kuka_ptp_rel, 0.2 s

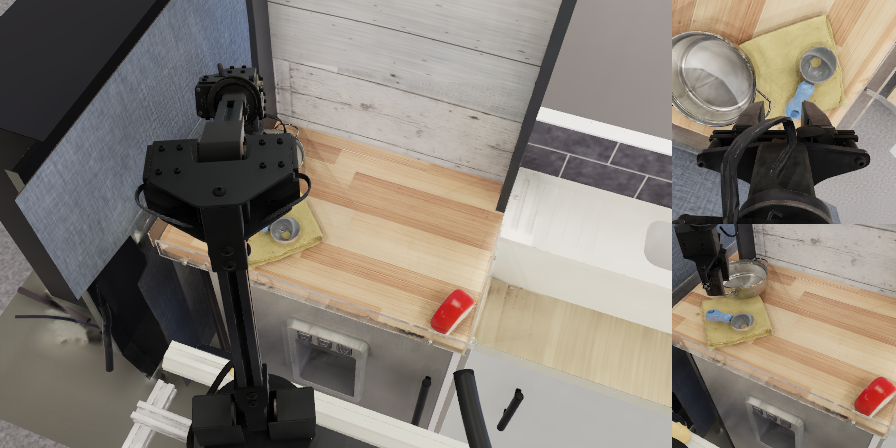R joints 26 10 22 1 60 -92, 270 132 73, -1 0 -100, -89 -45 1, 34. Camera -177 -145 747, 53 20 -83, 36 -93 0

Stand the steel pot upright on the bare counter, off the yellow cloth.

PTP_REL {A1 -2.03, A2 4.46, A3 -6.19, A4 -0.09, A5 2.04, A6 -17.67}
GRIP(35.4)
